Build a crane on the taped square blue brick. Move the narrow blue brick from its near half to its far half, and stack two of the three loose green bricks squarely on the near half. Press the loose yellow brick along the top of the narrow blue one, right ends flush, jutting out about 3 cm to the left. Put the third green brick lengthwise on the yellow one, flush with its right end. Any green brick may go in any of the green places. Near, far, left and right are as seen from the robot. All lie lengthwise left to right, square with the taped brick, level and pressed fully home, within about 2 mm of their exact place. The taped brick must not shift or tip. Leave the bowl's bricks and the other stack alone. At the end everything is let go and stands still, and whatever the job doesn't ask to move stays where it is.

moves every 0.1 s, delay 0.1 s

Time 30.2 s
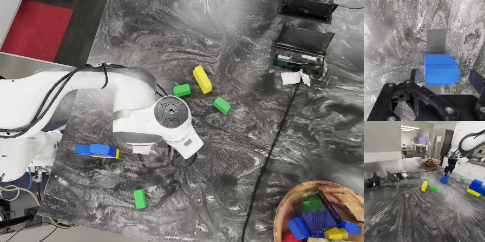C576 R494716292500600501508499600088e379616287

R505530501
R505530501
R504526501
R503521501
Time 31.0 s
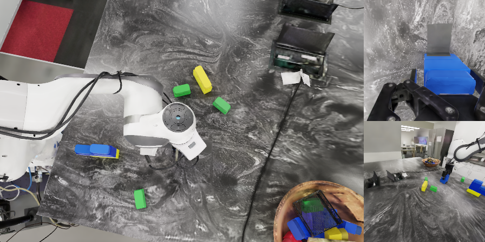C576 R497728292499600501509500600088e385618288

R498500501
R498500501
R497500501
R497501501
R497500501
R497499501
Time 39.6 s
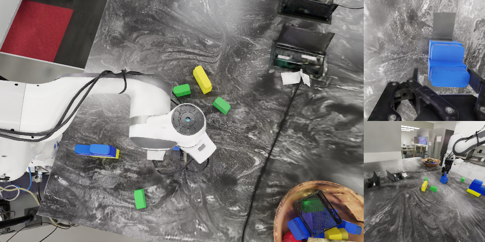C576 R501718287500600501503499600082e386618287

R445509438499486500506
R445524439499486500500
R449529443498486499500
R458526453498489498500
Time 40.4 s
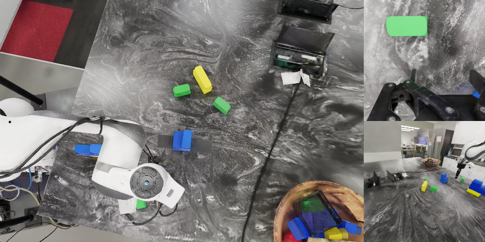C576 R478729258498600503483497598088e373616283

R494496491497498498500
R497493493496498498500
R499493494496499498500
R498493494497499498500
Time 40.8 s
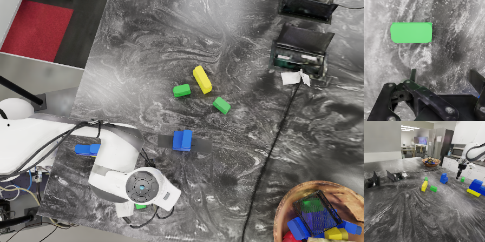C576 R476731256498600503482497598088e372616283

R498493495497499498500
R498494496497499498500
R498495497
R499498499
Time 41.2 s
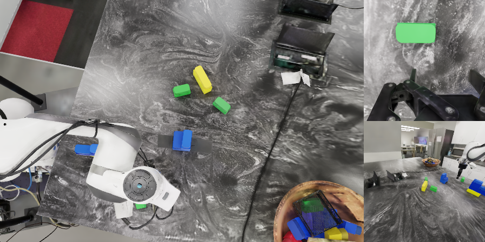C576 R476729255499600501480499598088e370616283

hold
hold
R502501501
R502501501
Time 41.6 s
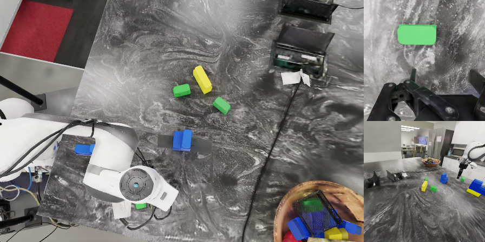C576 R476729255500600500480500598088e369616283

hold
hold
hold
hold
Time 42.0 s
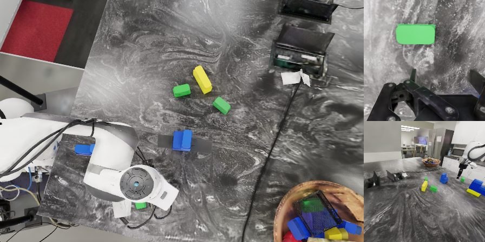C576 R476729255500600500480500598088e369616283

hold
hold
hold
hold
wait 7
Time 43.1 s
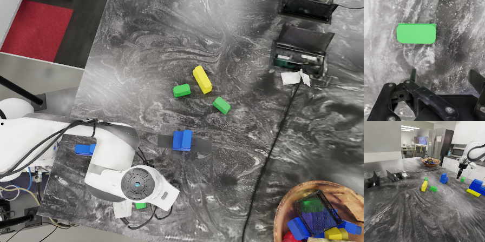C576 R476729255500600500480500598088e370616282

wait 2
R500504494
R501509488
R501514480
R501518475
R496519473
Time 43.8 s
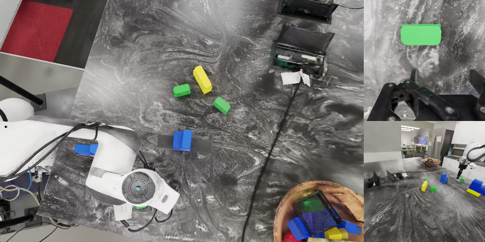C576 R476731252500600500481500598088e371616282

R491518473
R483514477
R476511481
R470508487
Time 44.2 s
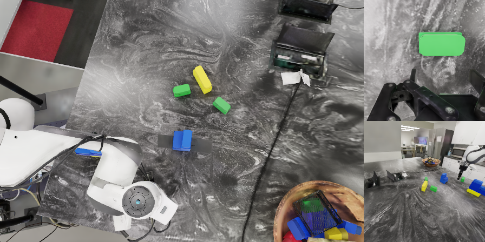C576 R474736244499600500482500598088e374616281

R466505492
R468501497
R470497500501498498500
R478495502501498497500
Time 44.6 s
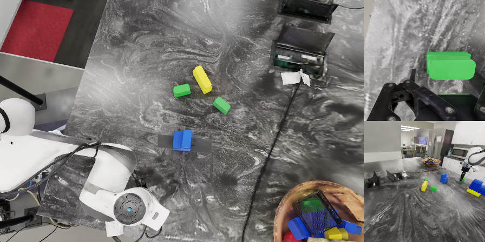C576 R467739241497600499482500598088e372616280

R484495502501498497500
R489496502501498497500
R491497502
R492498501
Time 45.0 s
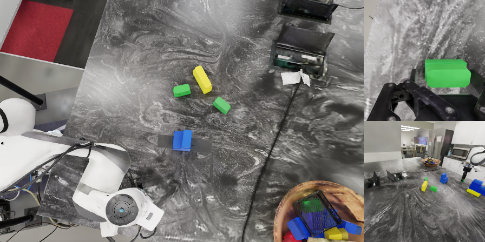C576 R465738241498600500482500598088e368616281

R492498501
R493498501
R495498502
R498498502
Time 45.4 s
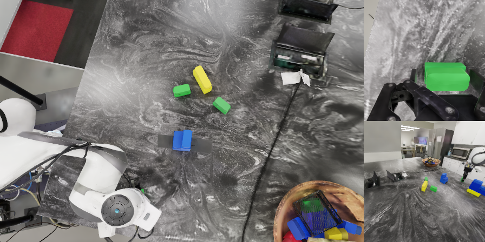C576 R463738241499600500480500598088e367616281

R500499502
hold
hold
hold
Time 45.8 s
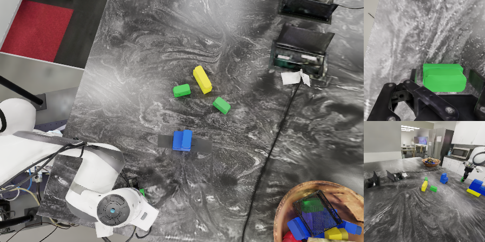C576 R462738241501600500480500598088e365616281

hold
hold
hold
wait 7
R502499499
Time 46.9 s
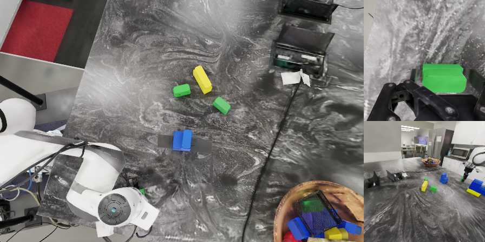C576 R462738241500600500480500598088e365616281

hold
hold
hold
hold
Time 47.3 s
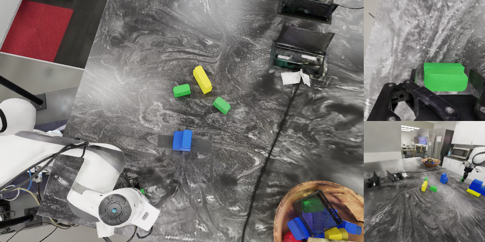C576 R463738241500600500480500598088e366616281

hold
R499500501500501501460
R499500501500501501460
R499500501500501501460
R499500501500500500469
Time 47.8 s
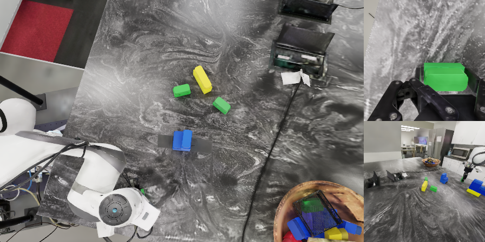C576 R463738241500600500480500598071e366616281

R499499501500500500478
R498500501500500500481
R498500501500500500481
R498500501500500500481
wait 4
R499497502
R500494503
R506492512
R512490521
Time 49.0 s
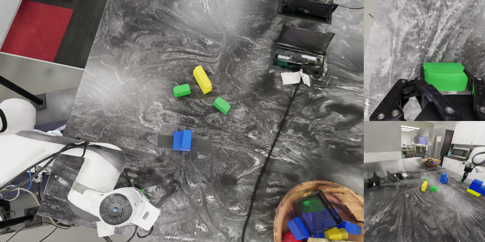C576 R463738242500600500480500598063e366616281

R524481538500502500490
R533474552501503500490
R540463562501508500490
R542455565501511499490
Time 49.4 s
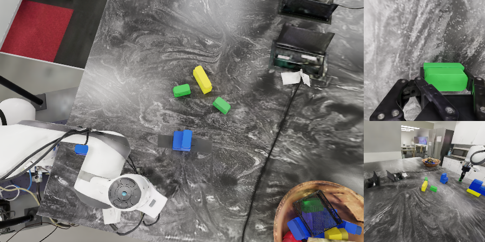C576 R469734252499600500483500599063e366615283

R541451565500515499490
R540451564501517499490
R539460565501516500490
R540471565501514500490
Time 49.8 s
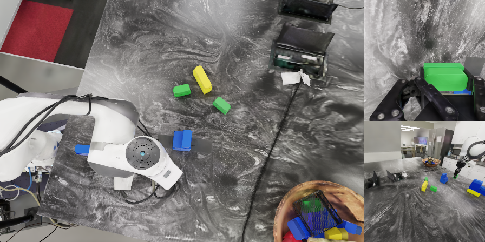C576 R480720273500600499497501600063e368615285

R538494555501509501490
R537513546501506502490
R531524528501503502490
R527527515
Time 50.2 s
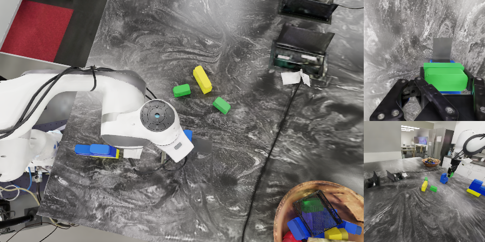C576 R488715289501600499506501600063e372615287

R521519506
R516510503
R512503503
R510499502
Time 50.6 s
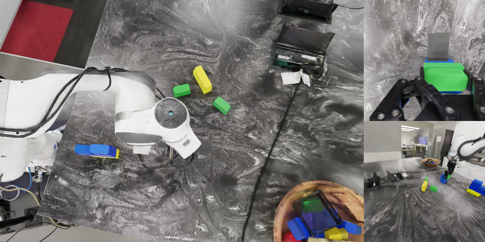C576 R492722292498600499507501600063e380616288

R509499502
R508500502
R507501502
R506502502
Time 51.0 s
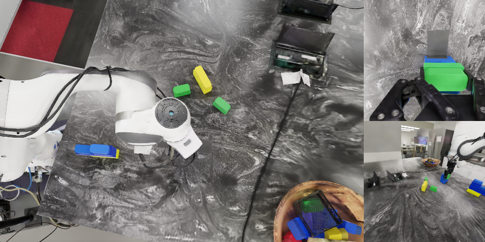C576 R493722292500600500508500600063e380616288

R504502501
R502501500
hold
hold
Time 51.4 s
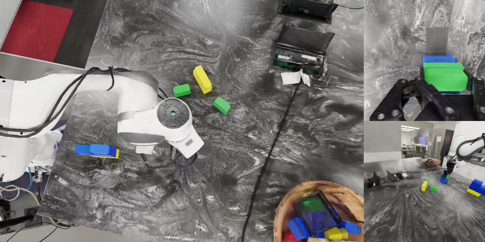C576 R495722292500600500508500600063e381617288

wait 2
R500503500
R500506501
R501509500
R501512500
R500513500
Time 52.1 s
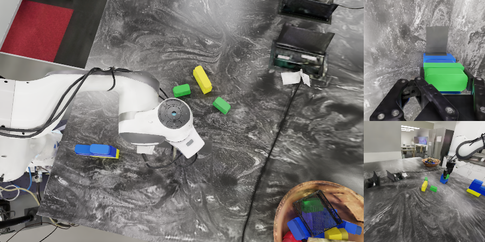C576 R495723292500600500508500600063e382617288

R500514500
R499513500
R499513500
R498512499
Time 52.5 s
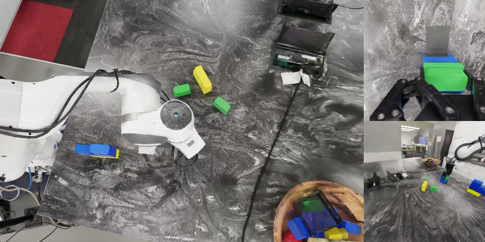C576 R496726292499600500508500600063e384617288

R498513500
R497515500
R497516500500500501490
R497514500
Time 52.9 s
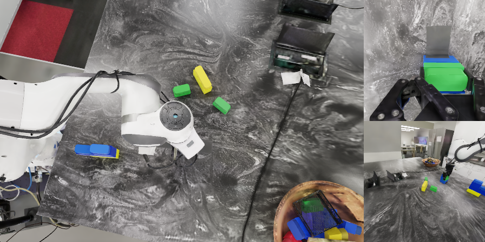C576 R495728292500600500508500600063e384617288

R497511500
R497511500
R497511500
R497510500
R497510500
R497510500
R497510500
R498505500500500500519
R500500500500500500519
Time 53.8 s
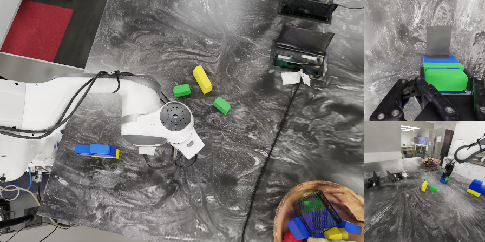C576 R495728292500600500508500600063e384617288

R500500500500500500519
R500500500500500500512
R500490500
R499480500
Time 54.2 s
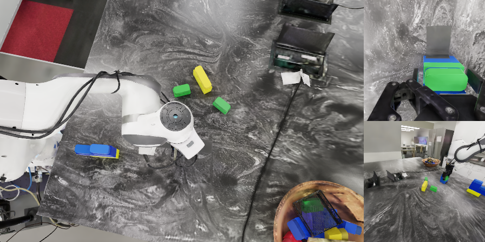C576 R496728292500600500508500600082e384617288

R498461500
R495446500
R498441504500497501500
R502444508500493501500
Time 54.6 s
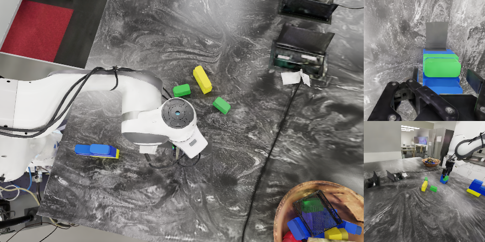C576 R498719292500600500508500600082e383617288

R518460522500484501500
R533476533500475501500
R548496544499466502493
R559511549499460503493
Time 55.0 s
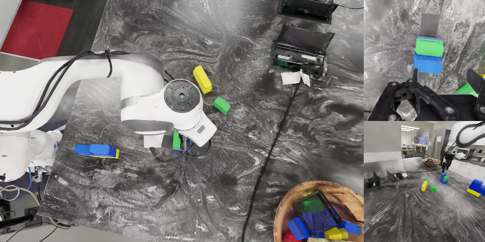C576 R503705299503600501492500600081e384617289

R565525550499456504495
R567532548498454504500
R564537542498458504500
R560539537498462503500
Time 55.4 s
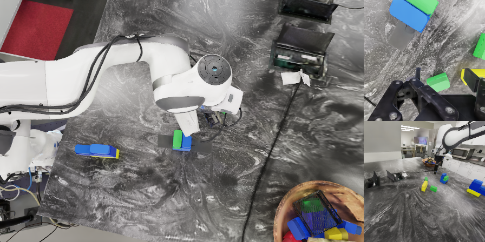C576 R520711316502600502452499588075e402624293

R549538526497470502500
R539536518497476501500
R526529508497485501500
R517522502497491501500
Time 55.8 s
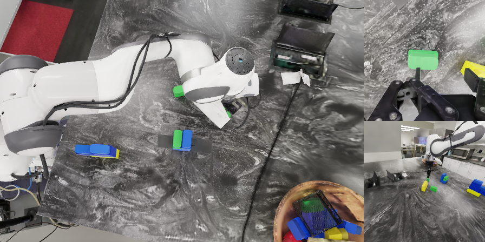C576 R533724326500600502429498571075e418634296

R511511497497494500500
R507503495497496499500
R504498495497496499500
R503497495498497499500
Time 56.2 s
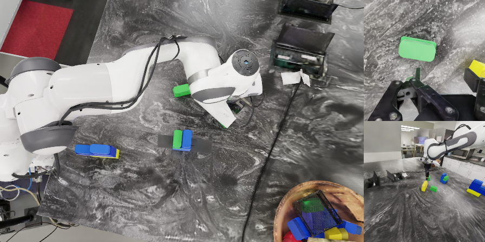C576 R536728327499600502426498568075e422638297

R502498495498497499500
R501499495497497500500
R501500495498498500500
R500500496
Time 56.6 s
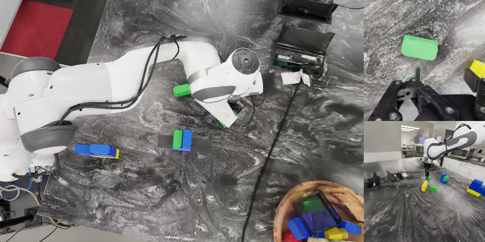C576 R537728327500600501426499567075e422638297

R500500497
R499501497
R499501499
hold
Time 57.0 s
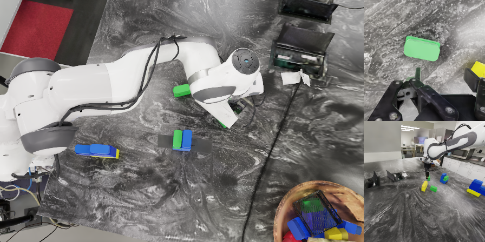C576 R537728326500600500425500566075e422638297

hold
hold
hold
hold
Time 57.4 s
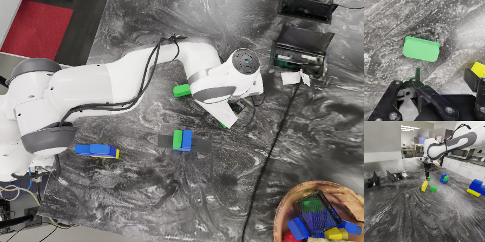C576 R536728326500600500425500566075e422638297

hold
R500498491500505500513
R500497482500510500513
R500497470500516500510
R499498463500520500500
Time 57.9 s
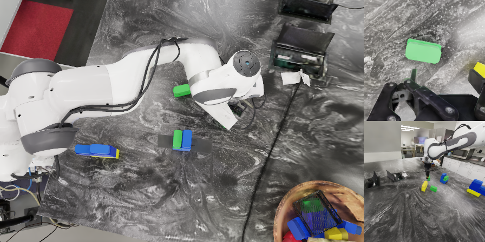C576 R537728324500600500427500569087e422638296

R497501469500516500500
R495504478501511500500
R493510491501507500500
R494515499501504500500
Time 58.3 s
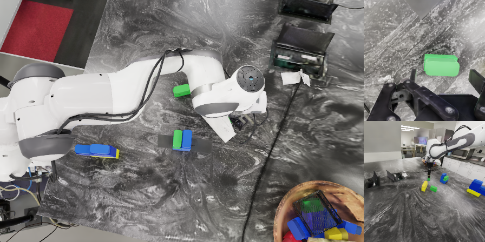C576 R538729313499600499437500577088e423638294

R496521503502503499500
R500526504502503498500
R500525504502503498500
R500521503502503498500
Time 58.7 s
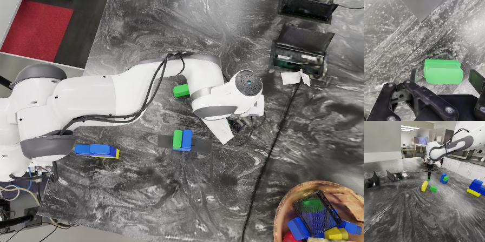C576 R538734313498600499437500578088e424639293

R499513502501503498500
R499506502501503498500
R498502502501503498500
R499500502501503498500
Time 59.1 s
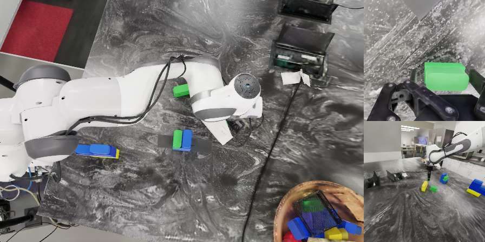C576 R538738313498600499437500578088e425640294

R498500502501503498500
R498500502501503498500
R497500501
R496499501
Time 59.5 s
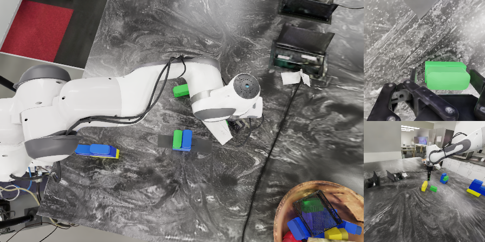C576 R538738314499600499438500579088e425640294

R496498501
R496496501
R497496500
R498498500
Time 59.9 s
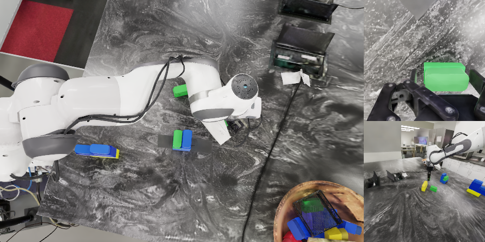C576 R538738314500600500440500580088e424639294

hold
hold
R501502500
R502501500
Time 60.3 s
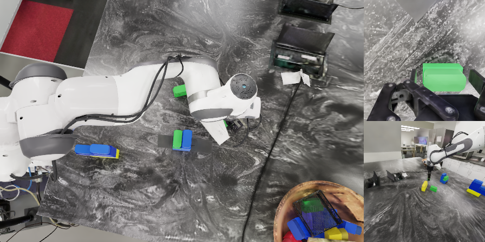C576 R537738314500600500440500580088e423638294

R502501500
R502501501
R502501500
R502501500
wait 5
R502501500500500500460
R502501500500500500460
R502501500500500500460
